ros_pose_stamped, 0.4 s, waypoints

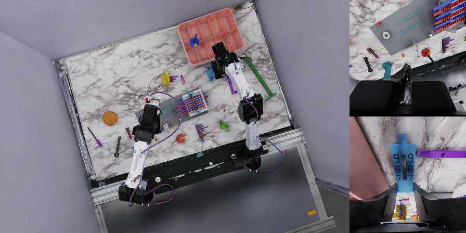R 469 -253 40, 3 -12 -99, -100 -1 -3, 44. L 273 134 168, 21 -21 -96, -31 -94 14, 0. Camera 228 49 1462, 5 -1 -100, -29 -96 0
right_pose: {position: {x: 0.4691, y: -0.2526, z: 0.0398}, orientation: {x: 0.707, y: -0.704, z: 0.052, w: 0.031}}
right_gripper: {position: 0.0437}
left_pose: {position: {x: 0.2726, y: 0.1336, z: 0.1681}, orientation: {x: 0.978, y: -0.148, z: 0.119, w: 0.087}}
left_gripper: {position: 0.0000}

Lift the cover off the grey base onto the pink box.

right_pose: {position: {x: 0.4615, y: -0.2521, z: 0.0318}, orientation: {x: 0.714, y: -0.697, z: 0.047, w: 0.043}}
right_gripper: {position: 0.0000}
left_pose: {position: {x: 0.2725, y: 0.1337, z: 0.1681}, orientation: {x: 0.978, y: -0.148, z: 0.118, w: 0.087}}
